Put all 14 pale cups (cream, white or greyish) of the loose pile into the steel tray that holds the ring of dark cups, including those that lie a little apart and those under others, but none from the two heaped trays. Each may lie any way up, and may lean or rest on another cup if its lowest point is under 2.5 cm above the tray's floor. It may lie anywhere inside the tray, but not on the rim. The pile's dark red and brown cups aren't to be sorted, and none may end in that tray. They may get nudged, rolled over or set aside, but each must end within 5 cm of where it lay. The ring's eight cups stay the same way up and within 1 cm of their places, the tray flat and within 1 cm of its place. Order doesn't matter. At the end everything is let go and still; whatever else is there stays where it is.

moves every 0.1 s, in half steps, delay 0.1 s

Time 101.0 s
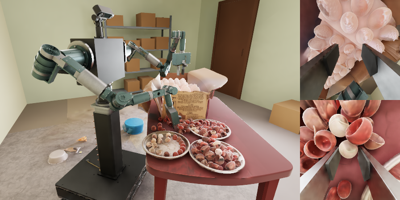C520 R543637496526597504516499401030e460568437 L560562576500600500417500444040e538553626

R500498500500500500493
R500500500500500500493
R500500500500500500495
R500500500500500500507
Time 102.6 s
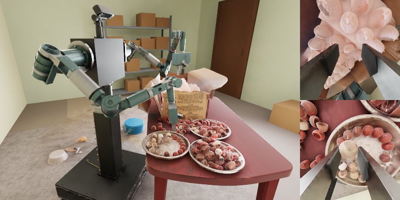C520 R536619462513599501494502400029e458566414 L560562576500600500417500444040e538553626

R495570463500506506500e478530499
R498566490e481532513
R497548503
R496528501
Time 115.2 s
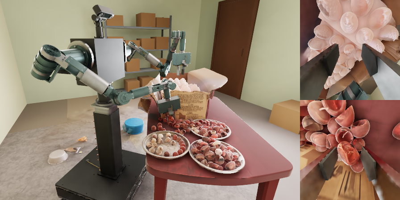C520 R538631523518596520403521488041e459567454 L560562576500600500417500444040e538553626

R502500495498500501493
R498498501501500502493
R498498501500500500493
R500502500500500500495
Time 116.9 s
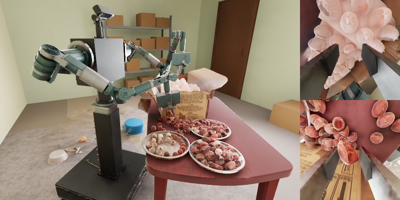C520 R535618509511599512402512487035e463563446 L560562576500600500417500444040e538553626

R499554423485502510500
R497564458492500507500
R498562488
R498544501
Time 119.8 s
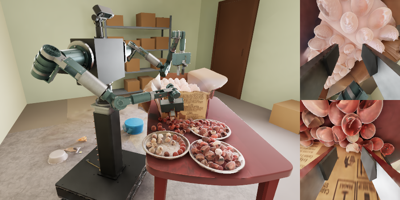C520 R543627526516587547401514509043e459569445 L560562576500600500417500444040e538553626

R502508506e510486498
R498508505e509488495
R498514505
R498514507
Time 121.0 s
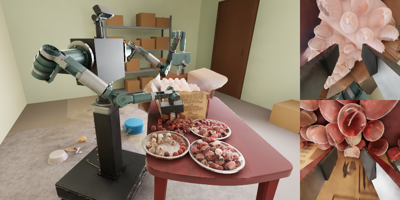C520 R543631528517587546401514509042e460568447 L560562576500600500417500444040e538553626

R504500500494472483500
R501502502502510506500
R499504503510552528500
R495506504501506504500
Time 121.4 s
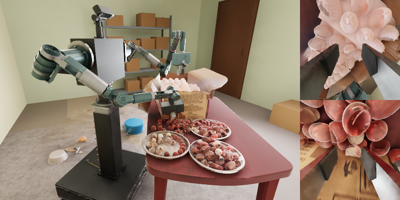C520 R544632528518587546402510518042e460567447 L560562576500600500417500444040e538553626

R493506505490450474500
R496506500499494496500
R497504499510550528500
R499506503504520511500
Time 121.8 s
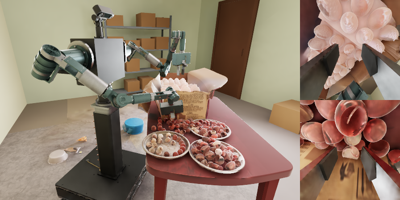C520 R543633528517587546402510518042e460568447 L560562576500600500417500444040e538553626

R501506508496478489500
R500504506497482491500
hold
hold
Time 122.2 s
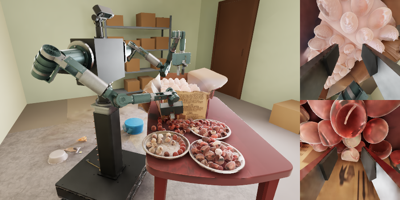C520 R543634529517587546401515508042e459568448 L560562576500600500417500444040e538553626

hold
R500498500500500500495
R500498500500500500495
R500500500500500500493
R500500500500500500493
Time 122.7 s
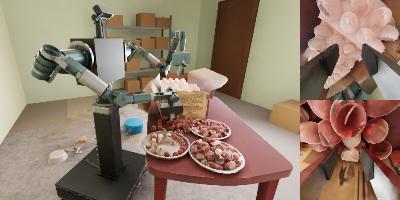C520 R543634529517587546401515508035e459568448 L560562576500600500417500444040e538553626

R500498500500500500493
R500500500500500500493
R501500497500500500493
R500500500500500500493
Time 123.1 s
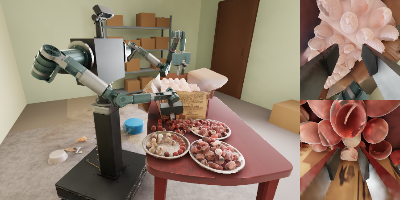C520 R543634529517587546401515508030e459568448 L560562576500600500417500444040e538553626

R500500500500500500495
R500500500500500500507
R498490494
R496480489
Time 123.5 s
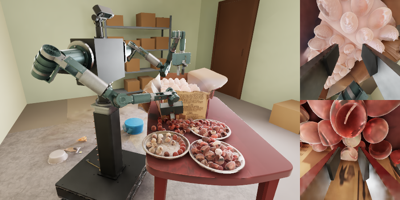C520 R543633529517587546401515508030e459568447 L560562576500600500417500444040e538553626

R495468481
R493458475
R495466481
R498480488
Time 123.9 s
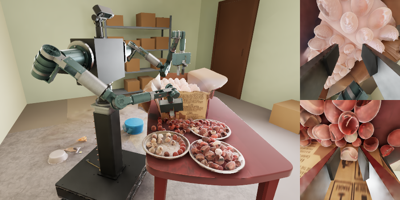C520 R541626525517587546401514508030e459569443 L560562576500600500417500444040e538553626

R500492494e505492485
Re507492491
hold
hold
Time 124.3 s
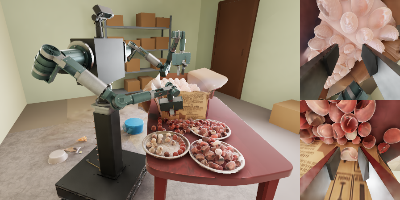C520 R541624525517587547401515508030e460568440 L560562576500600500417500444040e538553626

hold
R498486494
R495474487
R487468454496500501500
R481464426491500503500
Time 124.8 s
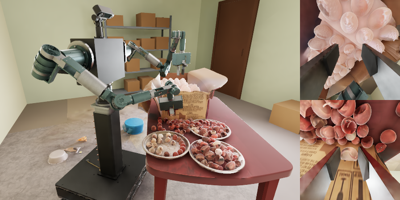C520 R539620520516588545401514508030e460568435 L560562576500600500417500444040e538553626

R478480395484500504500
R474494377481500505500
R470502374481502507500
R471504370479502508500
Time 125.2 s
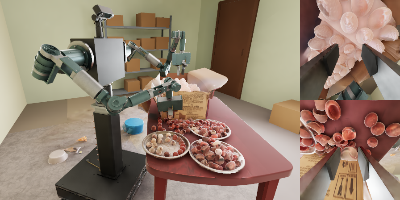C520 R534618499512593535401511507030e459568423 L560562576500600500417500444040e538553626

R470504373479500506500
R471502370479500506500e478504440
R471504370479500508500e474506446
R471506376481502507500
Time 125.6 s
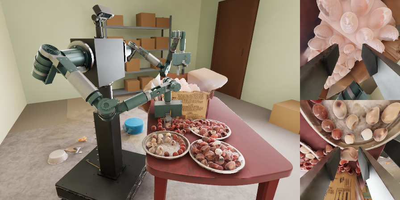C520 R526618469506598519400505505030e454568408 L560562576500600500417500444040e538553626

R477532404484502504500
R482558430489500504500
R489564466494500502500
R497562491
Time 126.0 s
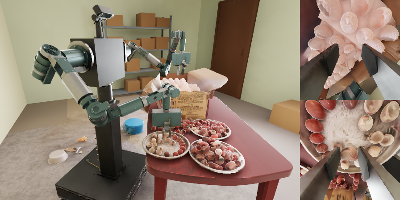C520 R523625454504599510400504505030e450569401 L560562576500600500417500444040e538553626

R497544499
R498524501e494516513
R497512499e495512510
R499502503
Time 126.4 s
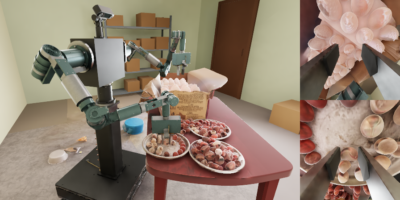C520 R523634453504599510400504506030e448572402 L560562576500600500417500444040e538553626

hold
hold
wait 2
R500500500500500500514
R500500500500500500505
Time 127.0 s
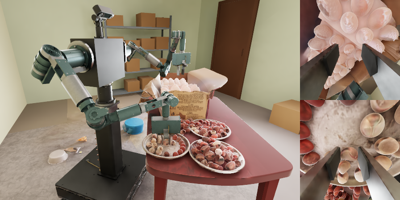C520 R523634453504599510400504506039e447573402 L560562576500600500417500444040e538553626

R499484498
R499468496
R504442516502498499500
R509422537504498499500
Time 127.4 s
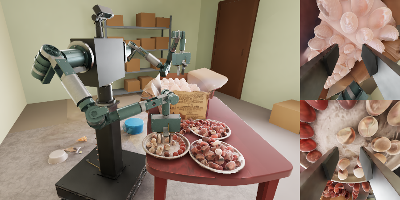C520 R522628453503600509400502505037e449571403 L560562576500600500417500444040e538553626

R521450584508496493500
R530484621511492490500
R527498635514492491500e521520590
R528498639514492493500e517518598
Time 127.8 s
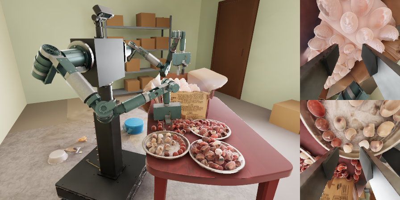C520 R527620472509598516400509501037e454570412 L560562576500600500417500444040e538553626

R526498640514492493500
R527496637514492491500
R527498635512492491500
R525498631512492491500
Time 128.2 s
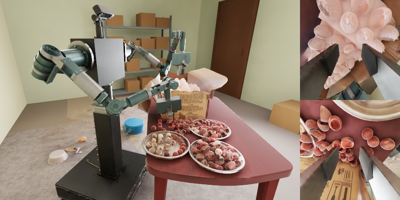C520 R534620502514595527401516498036e458571430 L560562576500600500417500444040e538553626

R520508606508494493500
R514520578505496496500
R509524548
R504526516
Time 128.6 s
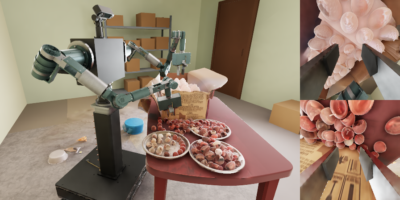C520 R539623523517593533402520495036e460568444 L560562576500600500417500444040e538553626

R500514506
R499504503
hold
hold
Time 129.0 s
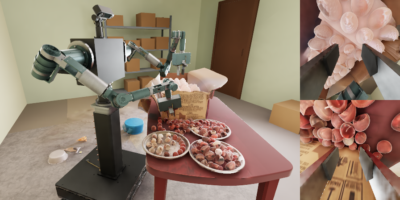C520 R539625523517593533402520495036e460568446 L560562576500600500417500444040e538553626

R501506504501500497500
R503512508502502495500
R503516508502502495500
R501516508502500495500
R500510506e503496490
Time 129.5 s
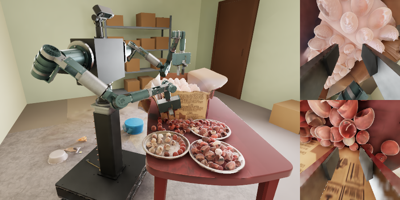C520 R539628525521592534403524496036e458570446 L560562576500600500417500444040e538553626

R500510506501500497500e505494490
R504514505500500496500
R501510504
R501510504
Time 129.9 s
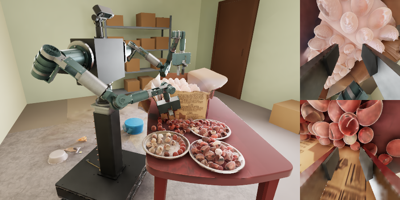C520 R540629526523591535404527496036e458570445 L560562576500600500417500444040e538553626

R503514508502502499500
R503516508
R503516508e506492500
R503512501e506490493
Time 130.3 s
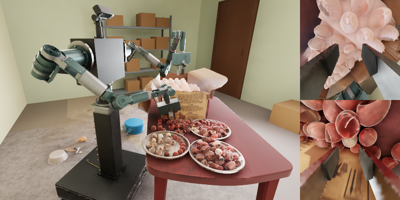C520 R541633527524590536404527497036e458570445 L560562576500600500417500444040e538553626

R504510494
R502510493
R502510493
R504508492
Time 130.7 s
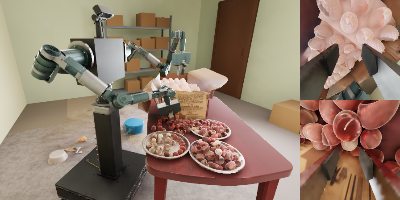C520 R541634527524590535404527497036e459569445 L560562576500600500417500444040e538553626

R502506493
R500504496
hold
hold
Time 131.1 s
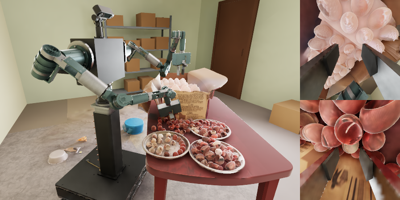C520 R542635526525590536404528497036e459570444 L560562576500600500417500444040e538553626

hold
R500500500500500500495
R500500500500500500495
R500500500500500500493
R500500500500500500493
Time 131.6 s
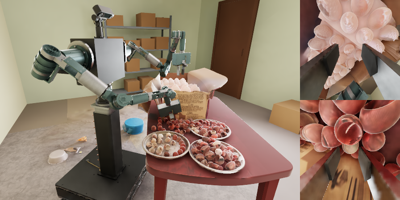C520 R542635526525590536404527497030e459570444 L560562576500600500417500444040e538553626

R500500500500500500493
R500500500500500500493
R500500500500500500493
R500500500500500500493
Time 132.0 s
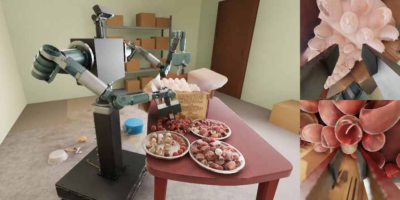C520 R542635526525590536404527497025e459570444 L560562576500600500417500444040e538553626

R500500500500500500495
R500490504500500500507
R502478512
R496460501
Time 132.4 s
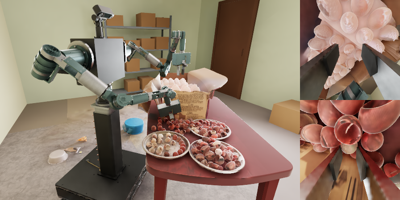C520 R542635526524590535404527497025e459569444 L560562576500600500417500444040e538553626

R489446487
R493454486
R496468489
R498486494
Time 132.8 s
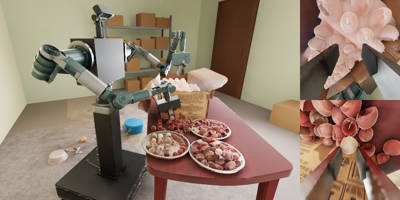C520 R540625524524590535404527497025e460569441 L560562576500600500417500444040e538553626

R499496498
hold
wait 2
R496488495
R494474489
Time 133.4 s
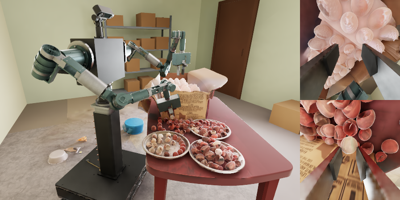C520 R539624524524590535404527497025e460569438 L560562576500600500417500444040e538553626

R491466454496500501500
R489464423492500503500
R492480392489500506500
R494494374486500509500
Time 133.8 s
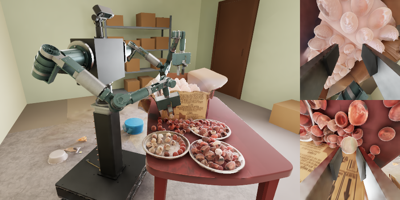C520 R536617510521593532403524495025e460568429 L560562576500600500417500444040e538553626

R497500367484500508500
R496502369484500508500
R497502365485502510500
R497500367486502509500e487496447
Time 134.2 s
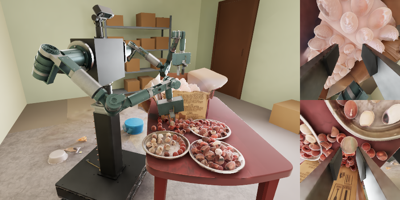C520 R535618481513597520401515493025e459565416 L560562576500600500417500444040e538553626

R496502367486500507500e484500452
R494506370486500509500
R495530395488502509500
R498552426491502505500
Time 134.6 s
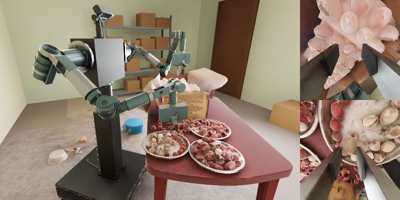C520 R534620455508599510401509492025e456565407 L560562576500600500417500444040e538553626

R496564461
R498560490
R497542499
R498526501e492518512
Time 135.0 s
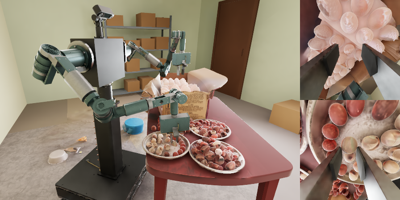C520 R534632450506599509401506492025e454567405 L560562576500600500417500444040e538553626

R498512501e495514508
R499504503
hold
hold
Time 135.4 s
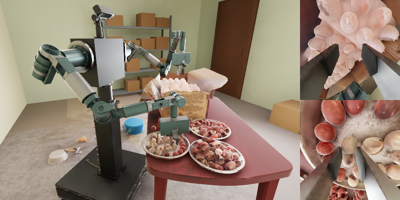C520 R534634450506599508401507492025e453569406 L560562576500600500417500444040e538553626

R500500500499500498528
R500498500499500498528
R497484499500500500509
R497470499
